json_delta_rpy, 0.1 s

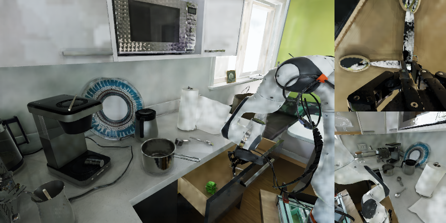R 297 -387 -129, 22 -12 -97, 96 19 19, 14. Camera 327 536 547, 40 -85 -36, -91 -42 0

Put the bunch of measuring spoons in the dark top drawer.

{"arm": {"position": {"x": -0.3, "y": 0.1, "z": 0.0}, "grip": 0.00}}
